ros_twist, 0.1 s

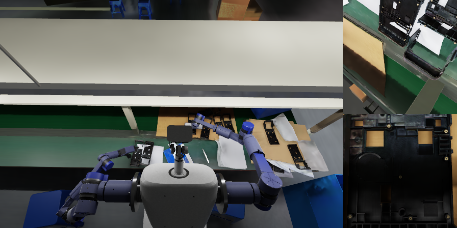R 613 -154 26, 42 -3 -91, -8 -100 0, 81. L 346 331 144, 46 -51 -73, -8 79 -61, 80. Camera -94 32 1398, 52 0 -85, 1 -100 0

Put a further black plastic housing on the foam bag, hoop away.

right_twist: {linear: {x: 0.004, y: -0.003, z: -0.005}, angular: {x: -0.01, y: 0.00, z: 0.03}}
right_gripper: {position: 0.042}
left_twist: {linear: {x: 0.000, y: 0.000, z: 0.000}, angular: {x: 0.00, y: 0.00, z: 0.00}}
left_gripper: {position: 0.079}
